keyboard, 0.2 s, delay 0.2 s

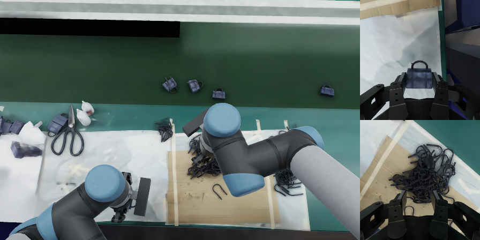R 90 890 249, 0 100 0, 78 0 63, 42. L -158 923 123, -1 100 0, -14 0 -99, 42. Camera 988, 0 93 38, 100 0 0

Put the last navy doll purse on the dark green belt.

R> d4 f4 s13 L> x40
